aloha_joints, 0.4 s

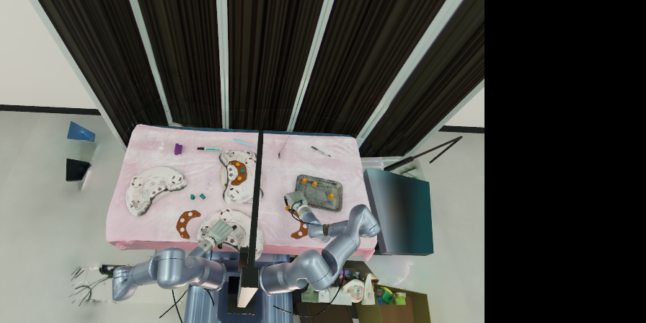R joints 43 -72 3 -107 -37 51 -45, 374 -223 67, -13 37 -92, 94 34 0, 17, tips -18 97 114, -36 116 137, -40 79 98, -50 82 79, -68 78 74. L joints 7 -100 -10 -114 81 37 78, 207 75 64, -2 -26 -96, 80 -58 14, 97, tips -8 65 138, 4 153 140, 15 78 86, 28 81 72, 46 79 68. Camera -146 24 1382, 51 0 -86, 4 -100 3
[0.129, -1.749, -0.179, -1.992, 1.420, 0.639, 1.358, 0.94, -0.008, 0.065, 0.138, 0.004, 0.153, 0.140, 0.015, 0.078, 0.086, 0.028, 0.081, 0.072, 0.046, 0.079, 0.068, 0.756, -1.254, 0.058, -1.873, -0.646, 0.894, -0.792, 0.16, -0.018, 0.097, 0.114, -0.036, 0.116, 0.137, -0.040, 0.079, 0.098, -0.050, 0.082, 0.079, -0.068, 0.078, 0.074]

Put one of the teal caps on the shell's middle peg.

[-0.002, -1.639, -0.285, -2.100, 1.081, 0.628, 1.502, 0.54, -0.009, 0.082, 0.127, 0.006, 0.134, 0.142, 0.015, 0.078, 0.086, 0.028, 0.081, 0.072, 0.046, 0.079, 0.068, 0.808, -1.277, 0.042, -1.901, -0.794, 0.820, -0.818, 0.08, -0.019, 0.097, 0.114, -0.036, 0.116, 0.137, -0.040, 0.079, 0.098, -0.051, 0.082, 0.079, -0.068, 0.078, 0.074]
